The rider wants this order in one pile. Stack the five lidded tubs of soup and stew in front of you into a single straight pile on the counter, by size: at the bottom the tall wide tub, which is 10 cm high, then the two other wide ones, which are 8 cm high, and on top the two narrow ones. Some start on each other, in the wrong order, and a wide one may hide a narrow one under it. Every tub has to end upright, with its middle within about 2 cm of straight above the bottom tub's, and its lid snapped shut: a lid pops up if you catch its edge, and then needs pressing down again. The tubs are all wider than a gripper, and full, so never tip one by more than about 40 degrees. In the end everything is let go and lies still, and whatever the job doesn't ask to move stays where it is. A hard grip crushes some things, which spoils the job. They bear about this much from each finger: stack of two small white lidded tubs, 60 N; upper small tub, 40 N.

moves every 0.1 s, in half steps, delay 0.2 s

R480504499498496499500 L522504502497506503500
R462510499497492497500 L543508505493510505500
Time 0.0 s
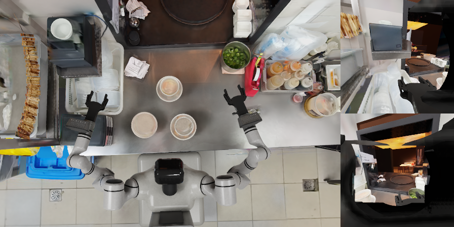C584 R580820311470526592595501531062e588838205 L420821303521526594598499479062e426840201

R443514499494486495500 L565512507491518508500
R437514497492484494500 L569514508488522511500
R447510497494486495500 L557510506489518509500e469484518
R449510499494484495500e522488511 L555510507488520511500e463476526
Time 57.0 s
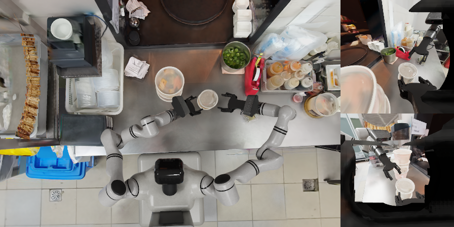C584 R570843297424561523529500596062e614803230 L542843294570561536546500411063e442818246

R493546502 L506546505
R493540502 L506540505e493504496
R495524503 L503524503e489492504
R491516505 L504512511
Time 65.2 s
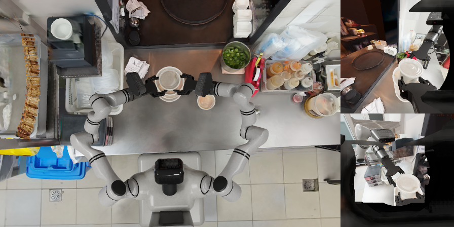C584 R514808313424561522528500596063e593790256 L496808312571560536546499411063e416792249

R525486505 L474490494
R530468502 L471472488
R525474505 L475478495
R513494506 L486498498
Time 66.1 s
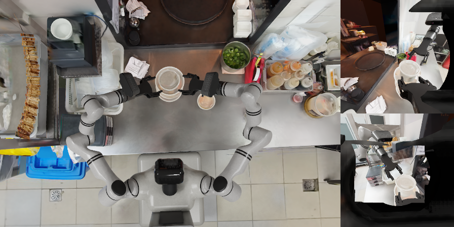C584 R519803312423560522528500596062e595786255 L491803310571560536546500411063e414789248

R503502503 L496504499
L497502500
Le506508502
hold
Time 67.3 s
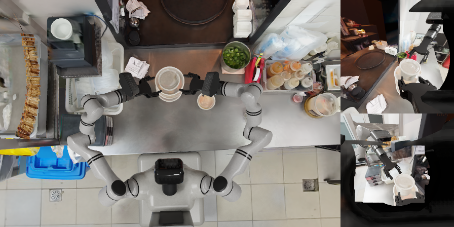C584 R520803313424561523529500596062e596786255 L490803310570561536546500411063e414790248

R524526494 L495510459
R535540490498500496500 L502516442499496502500
R538546485497500495500 L510518435
R537544484 L515518439500496500500
R538544485498500496500 L525522448498494499500
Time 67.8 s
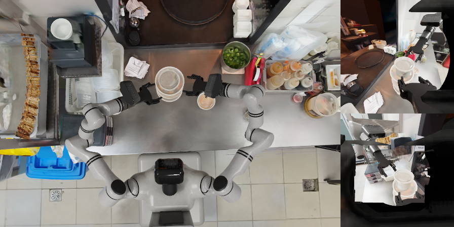C584 R525809312426563523530499595062e598789253 L491805301569562537547501412063e411793245

R541548485497500495500 L538524451
R541552485497500495500 L545526449498496499500
R525532489 L529516469
R525532489498500496500 L534520481500496500500
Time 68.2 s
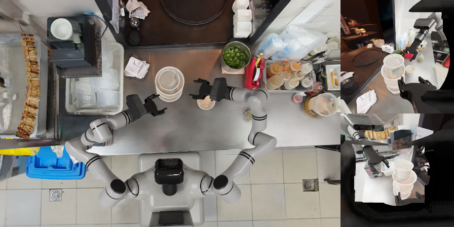C584 R533818309429566523530500595062e603793248 L497809290568562539550500413063e410797243

R533540486498498493500 L547532485498494499500
R543552484496500492500 L563536475501498498500
R527534489 L540520487
R525532489498500496500 L539524494500498497500
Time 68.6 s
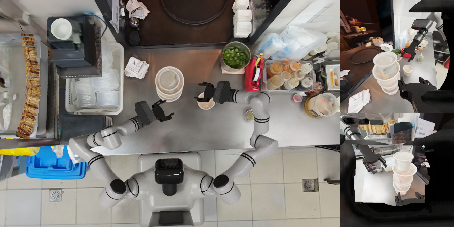C584 R540826307431569522530499595062e605796245 L505815285567562541552500415063e414800244

R529538488497498495500 L546540502498494499500
R538548485495500493500 L556548495498496499500
R523530491 L538526498
R522530490498500496500 L534530503500496497500e534534497
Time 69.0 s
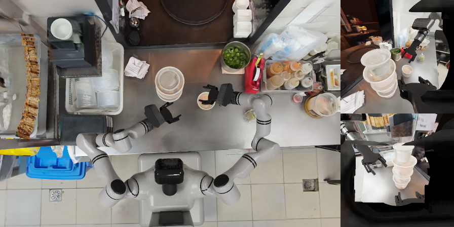C584 R546833305434573521530499595062e608798242 L514823284565562543555501416063e420805246

R527536489500498494500 L541544511e539544494
R536546486497500495500 L549556507497496497500
R522528490 L532534506
R522528490497500497500 L530536504500498497500
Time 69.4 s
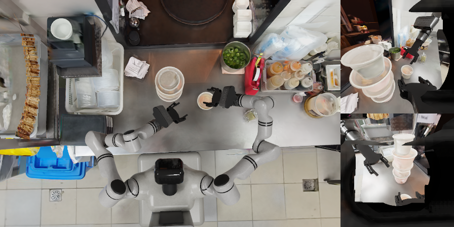C584 R553840303437575520530499595062e609800239 L522831285564562545556501417063e427812246

R527534489498498496500 L535550514498496499500
R534544487497500495500 L541560513498496499500
R521528491 L528534508
R521528491498500496500 L527536505498498499500
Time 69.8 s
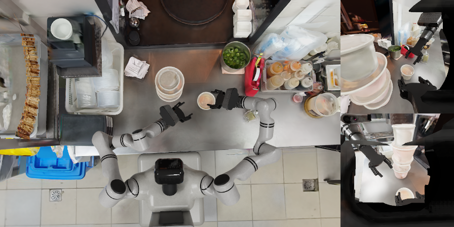C584 R558847301440577519530499596062e611801236 L528840288564562546558500419063e432818244

R525534489 L534548513
R527538489497500497500 L535554508500498500500
R521530491 L528538508
R515522494498500499500 L523530507e507500501
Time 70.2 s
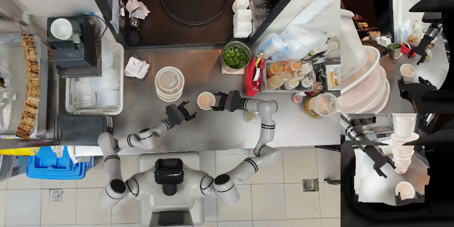C584 R564853299442579518530499596062e612803234 L534850290563562547560500420063e437823242

R514522493 L520526507e504492508
R511518496 L515520507
R508516496 L513514506498496499500
R505512497500500500500 L513514500
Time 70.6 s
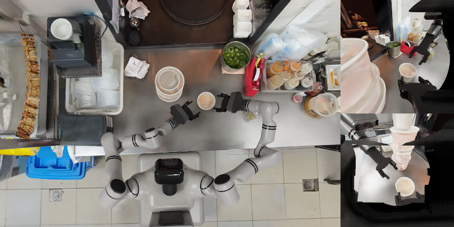C584 R568857298443580518530500595062e612804233 L539856291563562547560501420063e439824241

R504510495 L513512500e499488510
R504510495 L510512501e496484515
R505510497498498499500 L508508506
R505510497 L507510504
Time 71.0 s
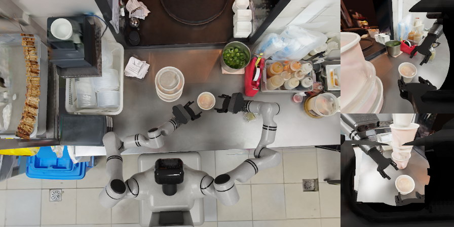C584 R569860297443580518530500595062e612805232 L541859291562562548561500421063e440824242

R501506498 L506506502
L504502498e496490507
L503500500e495490509
L500498503
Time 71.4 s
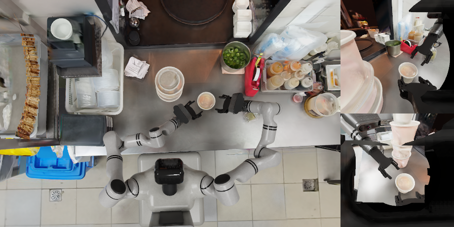C584 R571861297444581517530500596062e612805232 L543861292562562548561500421063e441823243

hold
hold
hold
hold
R497516500 L500520500
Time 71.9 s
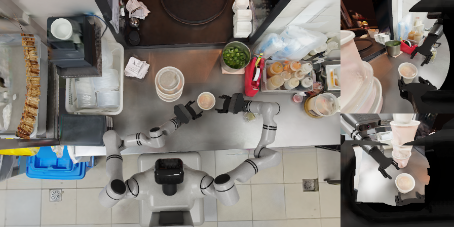C584 R570861297444581517529500596062e612805232 L543860292562562548561500421063e440822243

R497530500 L500536500
R494542500 L503548503
R493542502 L507544504
R492538501 L507538504e503502500
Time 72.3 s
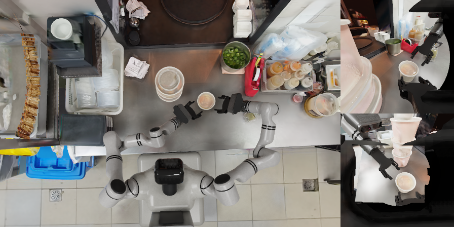C584 R570865297444581517529500596062e611807232 L543865293562562548562499421063e440823242

R493524502 L506522502e500494506
R489514504 L511510509
R486510507 L514508512
R484508507 L515508507
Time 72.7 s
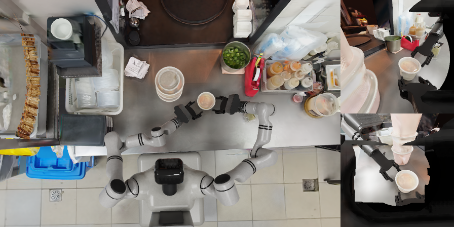C584 R568872297444581517529501596062e610810231 L544872293562562548561499421063e441824241

R485508506 L515506504
R489506504 L512504505e507484516
R489502504 L515500504e507478519
R486500504 L512496510
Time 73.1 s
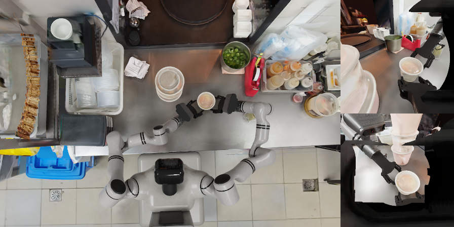C584 R566874298444581517529501596062e608811232 L546874295562562548562499421063e443824242

R485498503 L513498506
R492498501 L510500501
R494498500 L506498500
R496498499 L503498500
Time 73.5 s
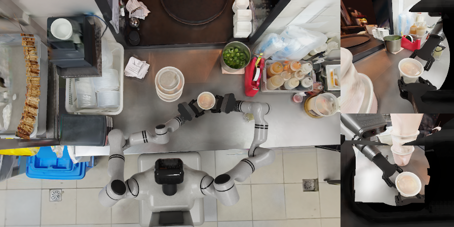C584 R564874299444581517530500596062e608812232 L548875296562562548561500421063e445821244

R496498499 L503498500
R496498499 L503498500
R496498499 L503498500
R496498499 L503498500
R496500499
R496500499
R496500499
L503498500
L503498500
L504498498
R496490499 L504490498
R496482499 L504482498
R497464500 L504462498
R497450500 L503448500
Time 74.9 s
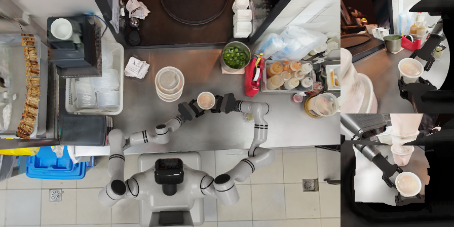C584 R564873299444581517530500595063e608812232 L548874296562563548562500421063e445821245

R499454502 L504452501
R499462502 L506460500
R500478500 L506476500e498478514
R499490502 L506488500e498484512
